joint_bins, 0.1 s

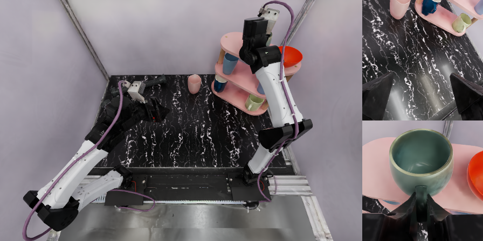R joints 15 102 125 -44 45 15, 467 -299 434, 82 -52 -26, -53 -85 1, 12. L joints -34 50 55 -22 3 -24, 246 115 311, 76 -57 -29, -44 -80 41, 87. Camera -136 21 855, 51 0 -86, -2 -100 -2

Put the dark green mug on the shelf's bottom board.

129 128 129 127 129 128 0 128 128 128 128 128 128 255
